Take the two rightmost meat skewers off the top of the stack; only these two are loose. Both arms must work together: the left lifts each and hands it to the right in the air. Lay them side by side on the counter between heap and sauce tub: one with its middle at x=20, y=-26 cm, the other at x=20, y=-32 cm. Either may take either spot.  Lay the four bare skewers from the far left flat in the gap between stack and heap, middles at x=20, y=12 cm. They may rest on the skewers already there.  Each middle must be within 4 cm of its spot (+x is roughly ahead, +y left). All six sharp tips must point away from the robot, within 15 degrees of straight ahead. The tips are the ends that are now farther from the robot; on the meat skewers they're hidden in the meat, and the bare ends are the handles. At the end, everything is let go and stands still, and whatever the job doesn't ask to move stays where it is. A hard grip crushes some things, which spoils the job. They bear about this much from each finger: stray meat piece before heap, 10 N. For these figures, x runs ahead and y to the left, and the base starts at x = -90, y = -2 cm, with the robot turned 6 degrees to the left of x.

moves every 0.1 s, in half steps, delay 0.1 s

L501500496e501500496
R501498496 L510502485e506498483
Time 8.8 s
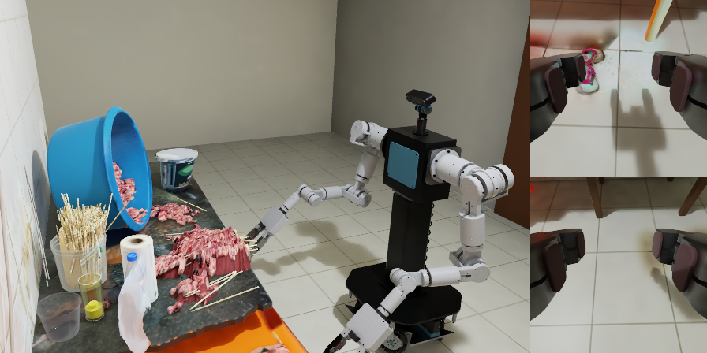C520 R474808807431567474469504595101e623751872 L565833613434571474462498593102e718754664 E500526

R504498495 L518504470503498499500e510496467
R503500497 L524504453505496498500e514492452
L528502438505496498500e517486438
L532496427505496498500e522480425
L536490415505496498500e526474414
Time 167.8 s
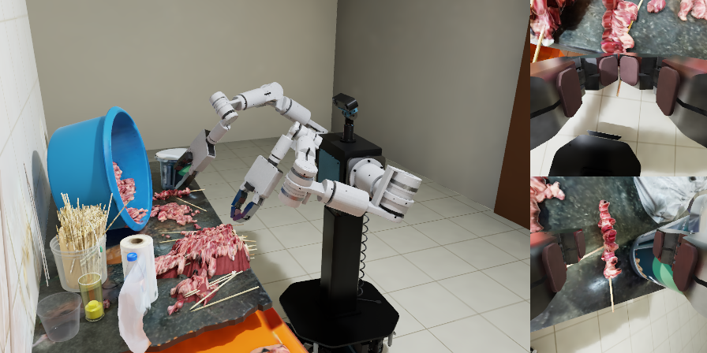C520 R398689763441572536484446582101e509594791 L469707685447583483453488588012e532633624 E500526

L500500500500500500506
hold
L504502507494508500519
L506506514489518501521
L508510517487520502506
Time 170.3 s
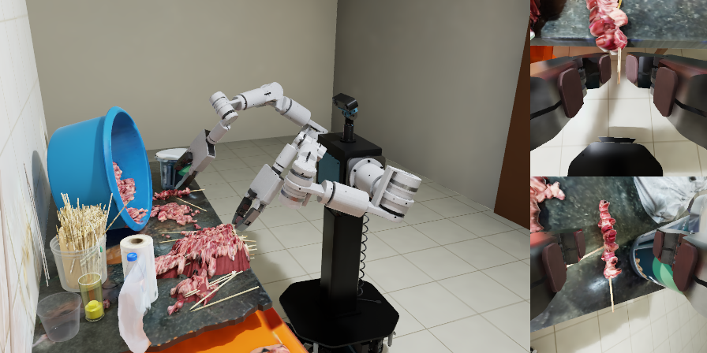C520 R398689763441572536484446582101e509594791 L471716689443581483467497594026e532634626 E500526

L500504500
L500506500
L500506500
L500504500
hold
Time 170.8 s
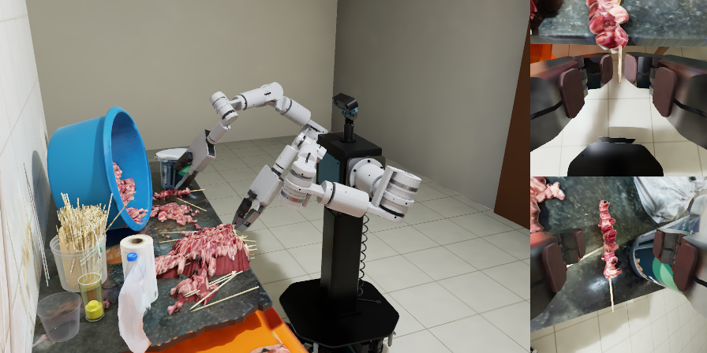C520 R398689763441572536484446582101e509594791 L471717689443581483467497594031e532635626 E500526

hold
hold
hold
hold
hold
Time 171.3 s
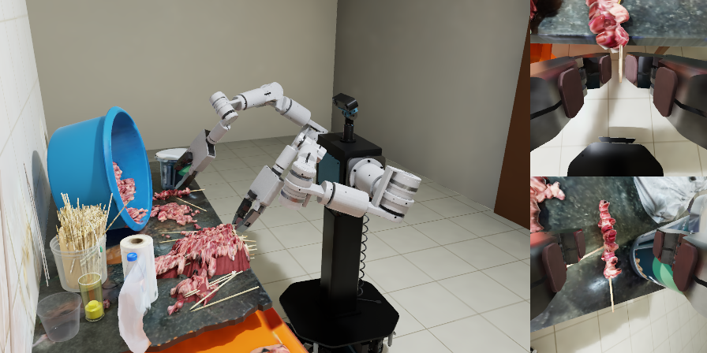C520 R398689763441572536484446582101e509594791 L471717689443581483467497594025e532635626 E500526

hold
hold
hold
hold
hold
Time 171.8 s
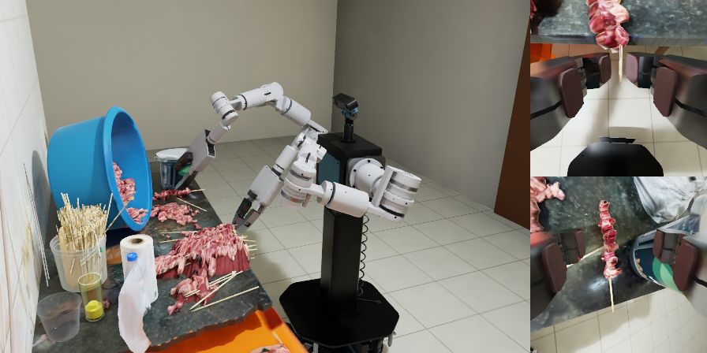C520 R398689763441572536484446582101e509594791 L471717689443581483467497594031e532635626 E500526

hold
hold
hold
hold
hold
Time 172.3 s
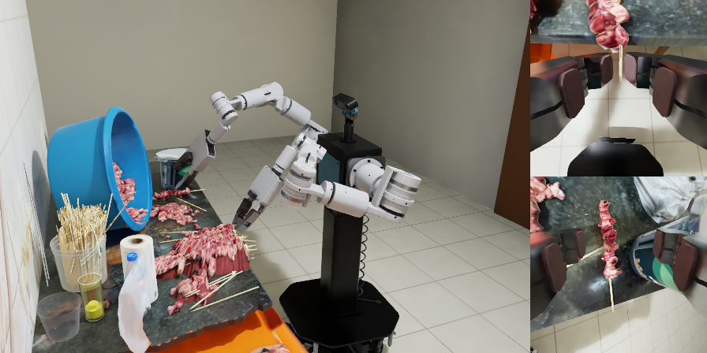C520 R398689763441572536484446582101e509594791 L471717689443581483467497594028e532635626 E500526

hold
hold
hold
hold
hold
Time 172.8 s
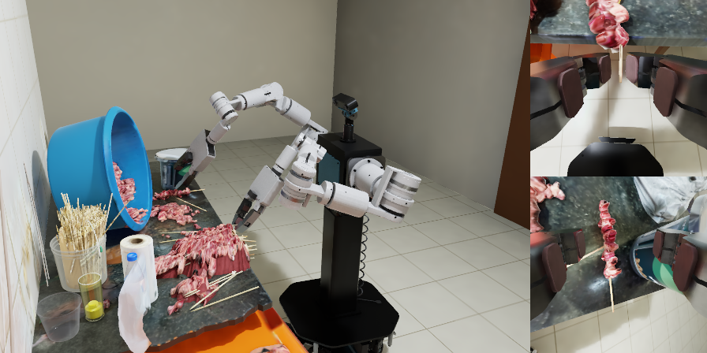C520 R398689763441572536484446582101e509594791 L471717689443581483467497594029e532635626 E500526

hold
hold
hold
hold
hold
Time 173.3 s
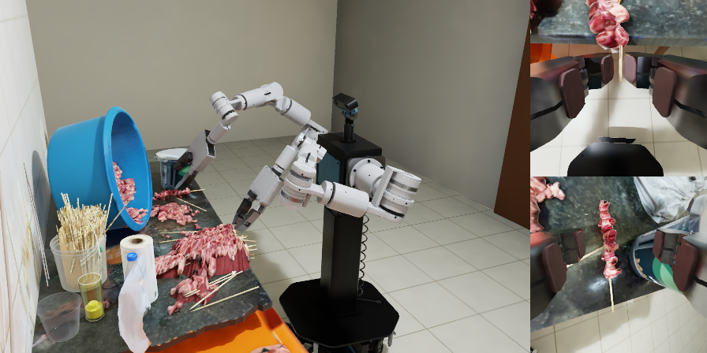C520 R398689763441572536484446582101e509594791 L471717689443581483467497594031e532635626 E500526

hold
hold
hold
hold
hold
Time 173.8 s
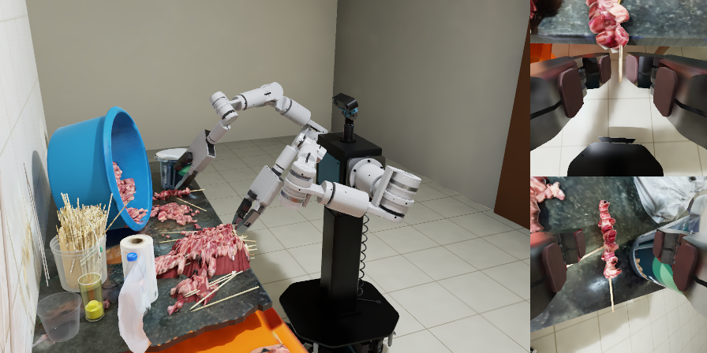C520 R398689763441572536484446582101e509594791 L471717689443581483467497594025e532635626 E500526

hold
hold
hold
hold
hold
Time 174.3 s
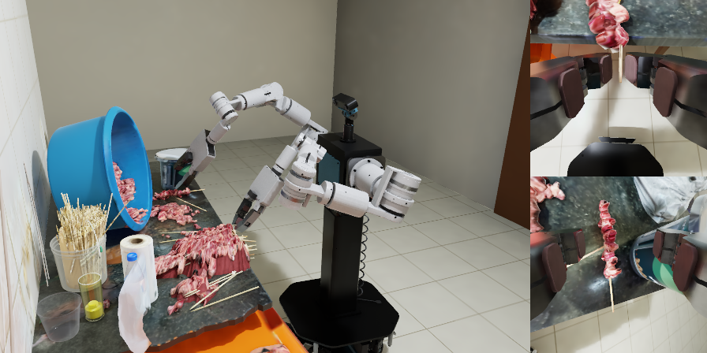C520 R398689763441572536484446582101e509594791 L471717689443581483467497594032e532635626 E500526

hold
hold
hold
hold
hold
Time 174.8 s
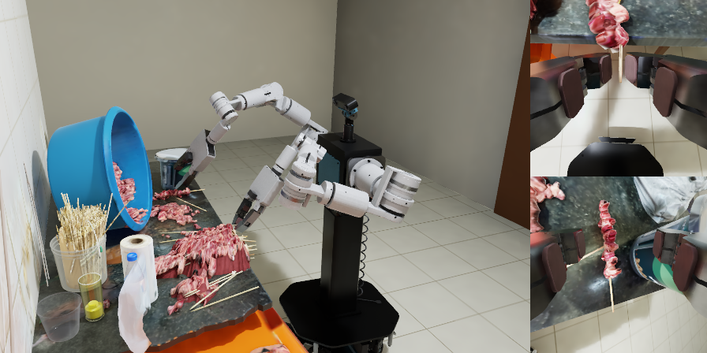C520 R398689763441572536484446582101e509594791 L471717689443581483467497594025e532635626 E500526

hold
hold
hold
hold
hold
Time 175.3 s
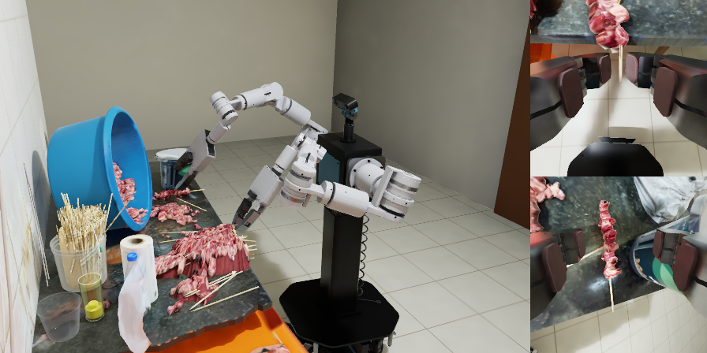C520 R398689763441572536484446582101e509594791 L471717689443581483467497594031e532635626 E500526

hold
hold
hold
hold
hold
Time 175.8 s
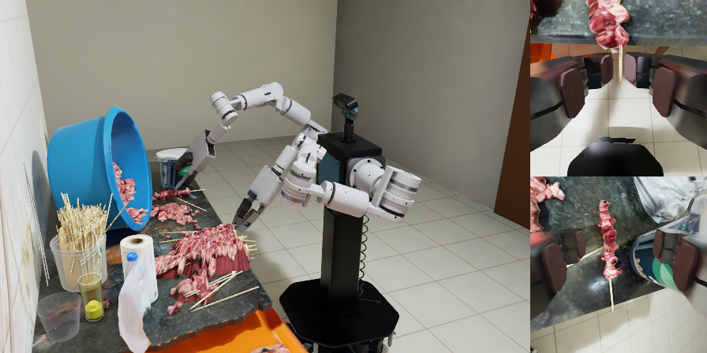C520 R398689763441572536484446582101e509594791 L471717689443581483467497594029e532635626 E500526

hold
hold
hold
hold
hold
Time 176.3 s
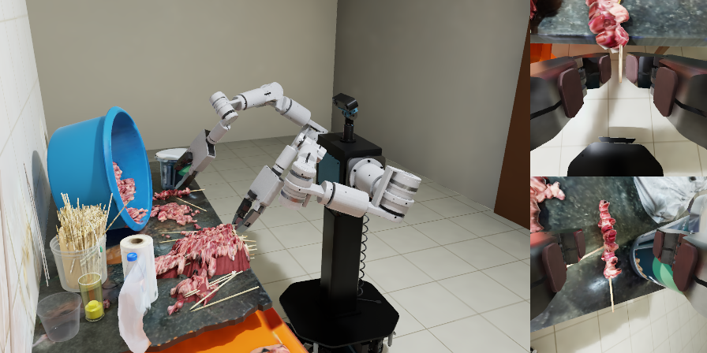C520 R398689763441572536484446582101e509594791 L471717689443581483467497594029e532635626 E500526

hold
hold
hold
hold
hold
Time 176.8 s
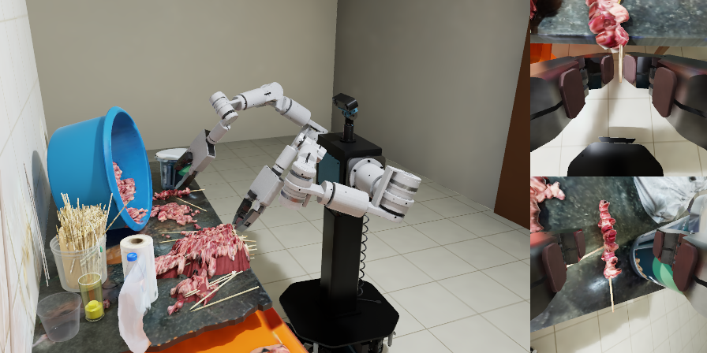C520 R398689763441572536484446582101e509594791 L471717689443581483467497594032e532635626 E500526

hold
hold
L498498501500500500494
L498498501500500500492
L497498503
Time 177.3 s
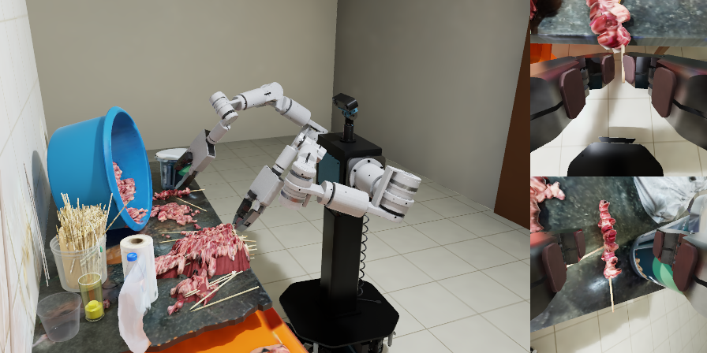C520 R398689763441572536484446582101e509594791 L470717689443581483467497594019e532635626 E500526

hold
L499500502500500500496
L500500500500500500494
L500500500500500500507
hold
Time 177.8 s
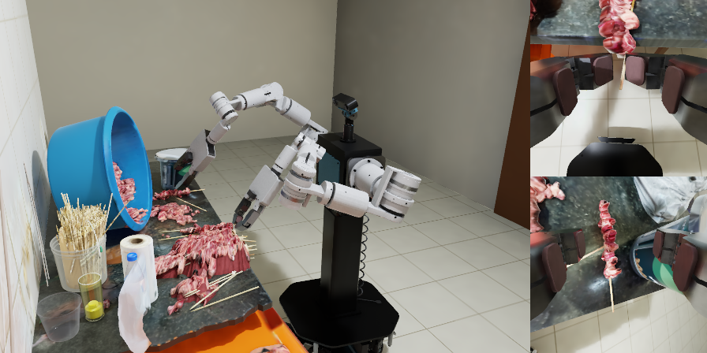C520 R398689763441572536484446582101e509594791 L470717689443581483467496594014e532635626 E500526

hold
L500500500500500500506
hold
hold
hold
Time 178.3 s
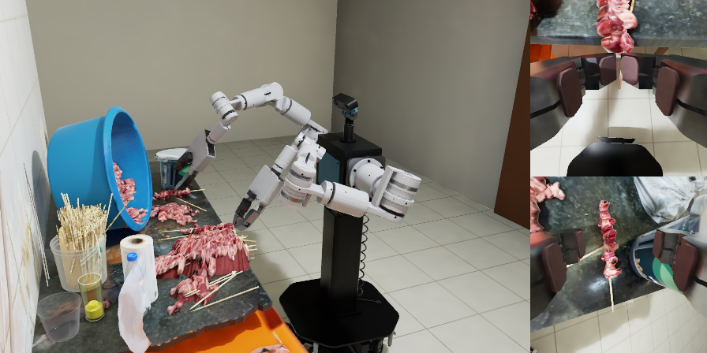C520 R398689763441572536484446582101e509594791 L470717689443581483467497594014e532635626 E500526

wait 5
L500492500
L500486500
L500482500
L498480499
L498488499
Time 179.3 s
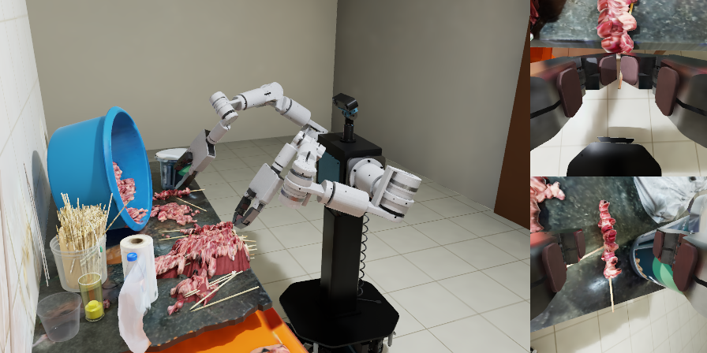C520 R398689763441572536484446582101e509594791 L470714689443581484467496594014e532634626 E500526

L498496499
hold
hold
L500488500
L498476499
L496470499501500498500
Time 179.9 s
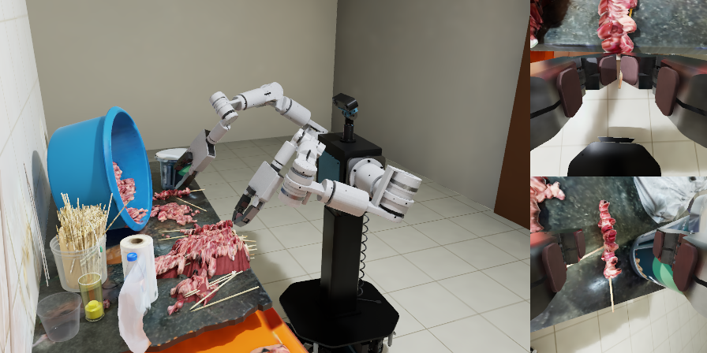C520 R398689763441572536484446582101e509594791 L469711689443581484467496594014e532632626 E500526

L498470499
L498472499
L496472499501500498500
L492472498
L492470498e512468501
